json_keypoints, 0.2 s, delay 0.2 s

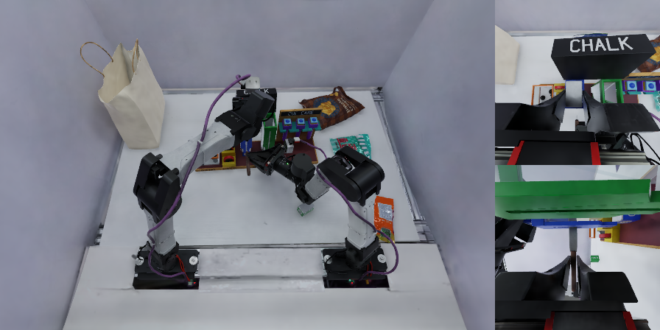R 330 27 138, 63 78 0, -1 0 -100, 12. L 425 44 227, 85 6 -53, 5 -100 -4, 32. Camera -171 40 954, 49 0 -87, -1 -100 0
{"right": {"points": [254.0, -65.8, 138.5, 329.7, 27.3, 154.0, 329.5, 27.4, 122.2]}, "left": {"points": [323.2, 36.8, 290.5, 426.1, 18.7, 226.2, 423.5, 70.2, 228.3]}}

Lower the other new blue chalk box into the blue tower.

{"right": {"points": [253.7, -65.7, 138.7, 329.6, 27.4, 148.2, 329.4, 27.4, 128.2]}, "left": {"points": [323.5, 36.9, 289.6, 426.7, 8.9, 224.1, 422.8, 81.4, 227.2]}}
